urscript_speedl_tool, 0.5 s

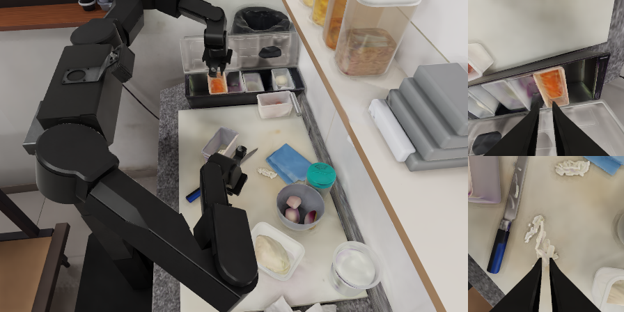R -9 823 560, 13 96 25, 88 0 -47, 10. L -57 742 1040, 2 98 17, -99 0 15, 19. Camera 922, 0 77 64, 100 0 0

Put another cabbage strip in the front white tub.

speedl(in_tool([0.005, -0.005, 0.001, 0.00, 0.01, -0.01]), a=5) # right
rq_move(245) # right
speedl(in_tool([0.000, 0.000, 0.000, 0.00, 0.00, 0.00]), a=5) # left
rq_move(205) # left
